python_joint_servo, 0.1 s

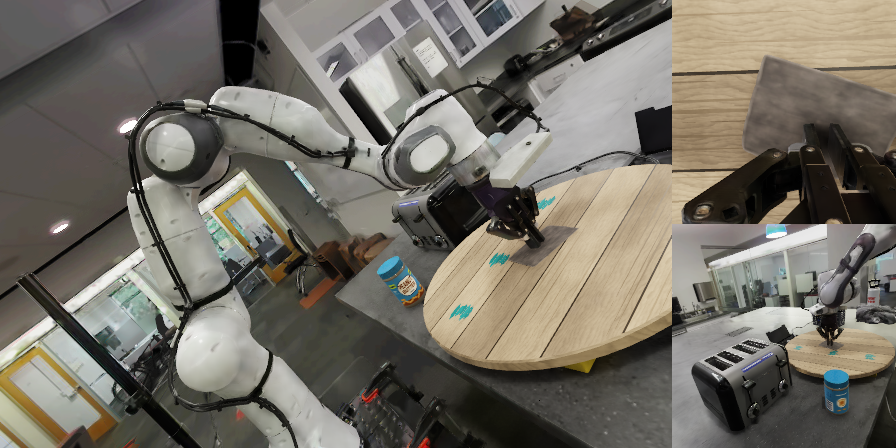R joints -9 18 -6 -124 -2 144 -108, 554 -153 71, 3 -6 -100, -100 -6 -2, 15. Camera 112 -680 432, 27 95 -15, 72 -30 -62
arm.servo_j([-0.154, 0.306, -0.105, -2.167, -0.027, 2.515, -1.883])
arm.gripper.move(0.015)

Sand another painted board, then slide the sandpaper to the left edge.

arm.servo_j([-0.169, 0.271, -0.115, -2.224, -0.048, 2.510, -1.927])
arm.gripper.move(0.014)
